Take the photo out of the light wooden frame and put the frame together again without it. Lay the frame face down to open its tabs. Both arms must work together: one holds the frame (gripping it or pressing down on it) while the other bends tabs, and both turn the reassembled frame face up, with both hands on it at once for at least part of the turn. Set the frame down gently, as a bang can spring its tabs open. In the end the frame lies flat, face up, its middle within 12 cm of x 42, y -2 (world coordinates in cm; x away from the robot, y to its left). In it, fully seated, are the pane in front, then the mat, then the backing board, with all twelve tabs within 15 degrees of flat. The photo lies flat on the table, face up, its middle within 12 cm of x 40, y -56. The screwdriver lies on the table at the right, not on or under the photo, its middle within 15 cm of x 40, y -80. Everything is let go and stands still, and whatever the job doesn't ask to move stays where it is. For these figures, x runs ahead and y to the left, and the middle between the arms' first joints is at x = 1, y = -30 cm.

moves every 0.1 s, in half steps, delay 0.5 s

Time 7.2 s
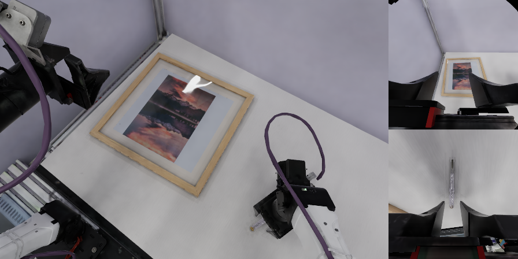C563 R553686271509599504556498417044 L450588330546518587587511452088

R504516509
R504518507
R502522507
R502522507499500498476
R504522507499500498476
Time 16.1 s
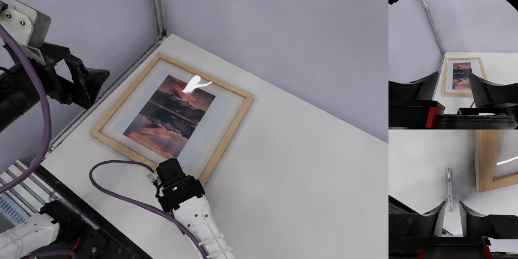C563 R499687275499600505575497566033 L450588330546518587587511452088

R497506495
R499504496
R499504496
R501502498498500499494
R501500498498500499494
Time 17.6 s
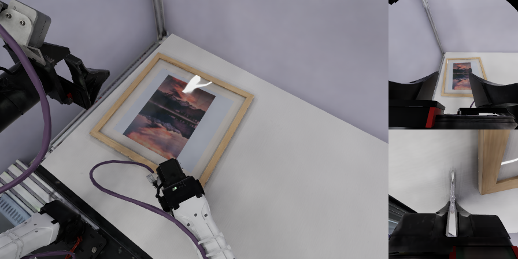C563 R499688275497600504576500566012 L450588330546518587587511452088

hold
R500488500
R499476502501500502500
R488476499501490502500
R477476494501480502500
R465476490503468503500
R455474490504460501500
R455474492506456502500
R458474495506456502500
R472474505506466502500
R483474510506476502500
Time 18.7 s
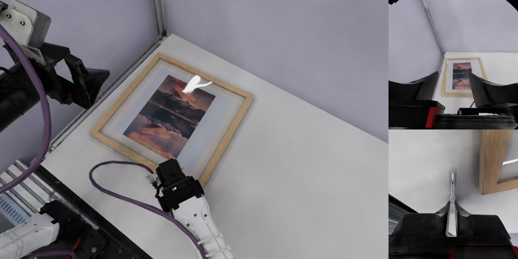C563 R496688273497600503572500570012 L450588330546518587587511452088

R490480514506486502500
R491484516506490502500
R489488516504492501500
R489492516504492501500
R489494516504492501500
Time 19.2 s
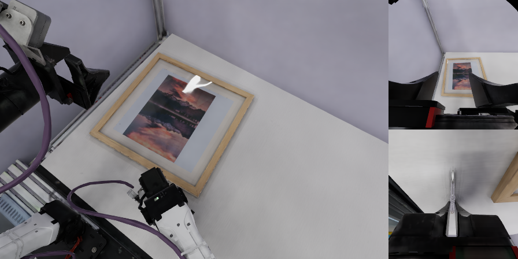C563 R491688270496600502559501581012 L450588330546518587587511452088

R489498516504492501500
R489498516504492501500
R489498516504492501500
R489496516504492501514
R489494516504492501500
R491492516504494501520
R493490511504496501509
R497488503502498501506
R499486502
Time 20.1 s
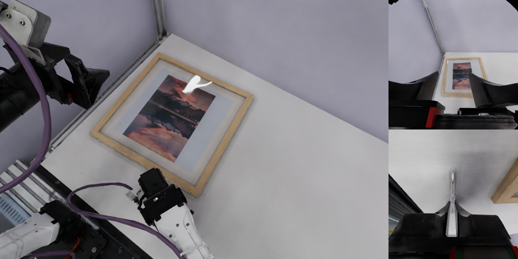C563 R490688271496600502557501582019 L450588330546518587587511452088

R500470500504498501500
R500456500505498504500
R501438498509498505500 L530500504493500504494
R500420500512500508500 L559502510484500506494
R498412501514500508500 L570500511481500507487
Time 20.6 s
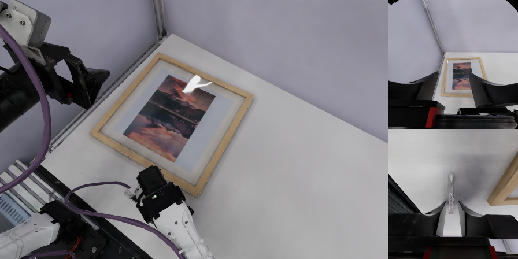C563 R489688272496600503555500583033 L450588330546518587587511452088

R520400495514508508508 L563504513479494507487
R541400486511516507508 L545506510479488507487
R562400478509526506506 L542500505480488505487
R561422475503524505500 L529488500487490503487
R570428471501530504508 L526516503487490503487
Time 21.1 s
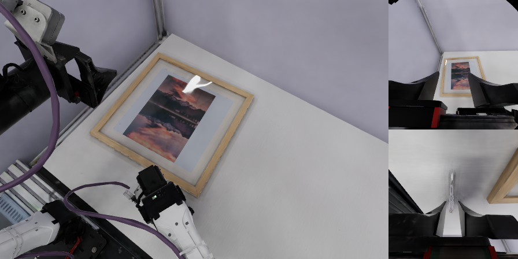C563 R490684272495600504555499584033 L459588331550524583584511447080

R569432467499532504508 L525544501484490504487
R576430458496534505506 L535560501484492504487
R561434465499530504500 L531554502486492505490
R563432467500530506508 L531568507484494506495
R564434464500530506508 L535568508486494505500
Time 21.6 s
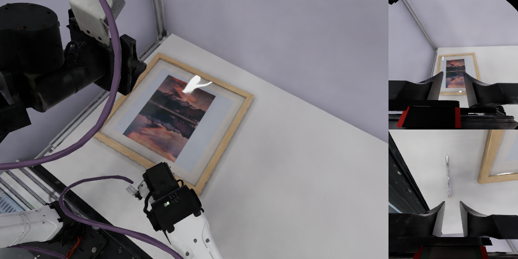C563 R496670272491599511561497579043 L471591334546536581584510447056

R573430460498534506506 L542578507484494504500
R561440465501530504500 L536560506489494501500
R561440467508526508500 L539558509490494499500
R558440468515522512500 L539558509492494498500
R567436468521522516500 L547566509490494499500
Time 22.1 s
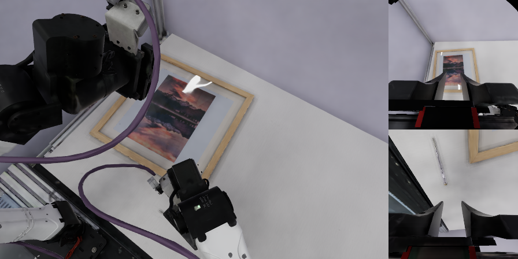C563 R508659268491599512573498569057 L478603334543547578585510448042

R555442482521518514500 L540556507492494500500
R553442490525516515500 L541558509490494499500
R550448493527514516500 L539560509490494499500
R556448491528514518500 L547570509490494499500
R547452494525512515500 L538560506491496502500
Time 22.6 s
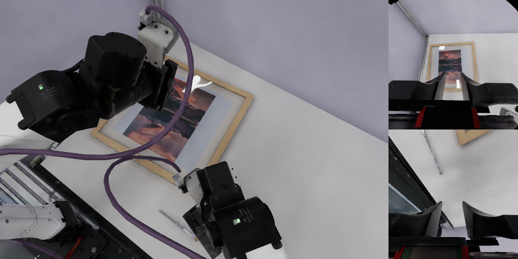C563 R519651264489598517581499559057 L484614335541554574585509447042

R546446498529510514500 L540562505491496502500
R544448498529510514500 L540560507492494500500
R555444494533512517500 L548568507490494499500
R547452496527510514500 L538560504489496501500
R544446498531508515500 L538564504489496503500
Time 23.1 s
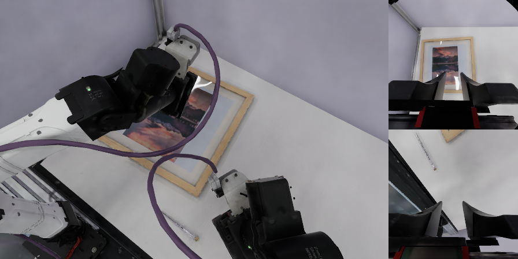C563 R531641261484594531587499549057 L492628336538561570585507447042

R542448499531508515500 L541562503489496501500
R551442497533510517500 L551568504488496499500
R544450500530510512500 L545552502490498497500
R518464501523502508500 L547548502490498497500
R498478506517496505500 L553542504491498495500
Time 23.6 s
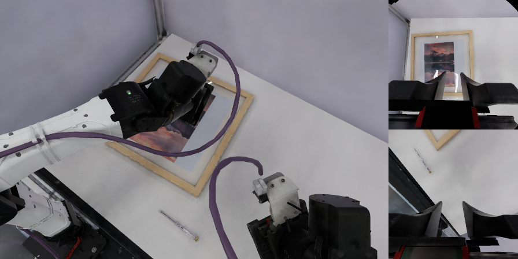C563 R541631260480587546591500541057 L500641338535567565585507448042

R492486506514496504500 L562548507489498495500
R496486507512498503500 L553538502491498495500
R496488505510498501500 L553542502490498497500
R499488504510498501500 L555540503491498495500
R499490504510498501500 L565544505489498495500
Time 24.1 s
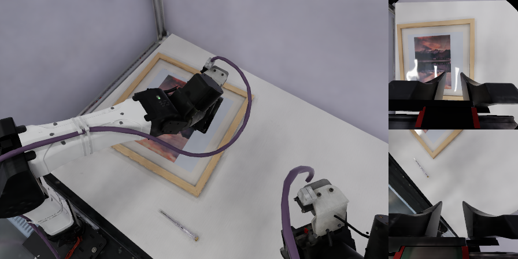C563 R548626259478581555594502535057 L505654338531573561585507448042

R499492502508500500500 L553540502490498497500
R499494502 L546536498490498497500
L542524497492498498500
L540518498492498498500
L534518497492500500500
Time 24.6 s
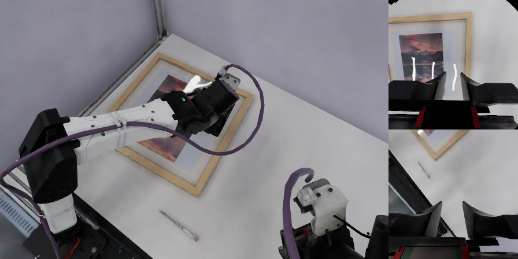C563 R548625259476579557593501537057 L514665340529578556586505449042

R502504501 L523520492491500502500
R502504501 L517518490493500502500
R502504501 L515512490493498502500
L517510492494498500500
L517510492494498500500
